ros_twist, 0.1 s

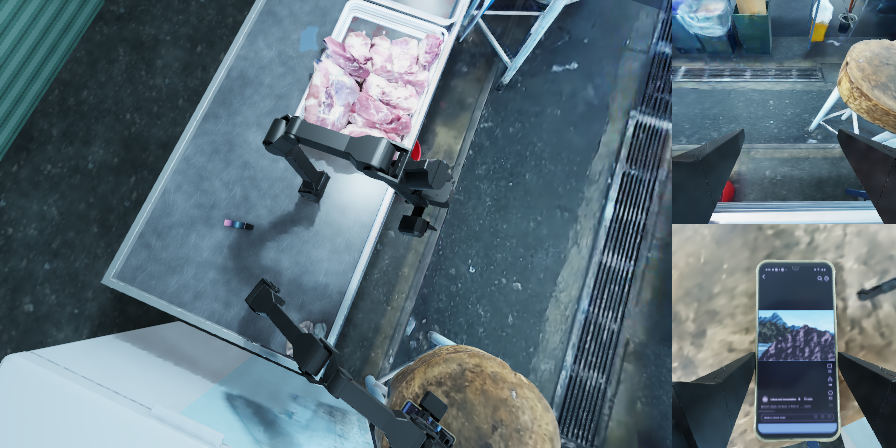R 551 -333 100, 40 -11 -91, -26 -97 0, 71. L 355 183 310, 75 0 -66, -1 -100 0, 86. Camera 197 -86 1082, -8 18 -98, 92 39 0

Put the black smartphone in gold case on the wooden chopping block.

right_twist: {linear: {x: -0.002, y: -0.002, z: -0.027}, angular: {x: 0.00, y: 0.00, z: 0.00}}
right_gripper: {position: 0.031}
left_twist: {linear: {x: 0.000, y: 0.000, z: 0.000}, angular: {x: 0.00, y: 0.00, z: 0.00}}
left_gripper: {position: 0.086}
